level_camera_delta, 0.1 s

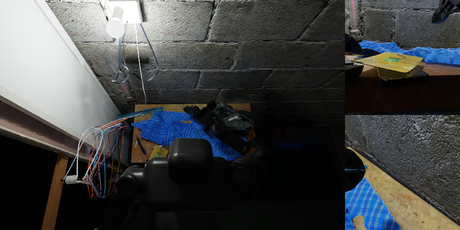R 82 1163 515, -48 68 55, 44 73 -52, 0. L -166 1279 179, 18 17 97, -3 99 -16, 15. Camera 1306, -1 93 37, 100 1 0

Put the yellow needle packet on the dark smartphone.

R500500500 L498501497500500500501
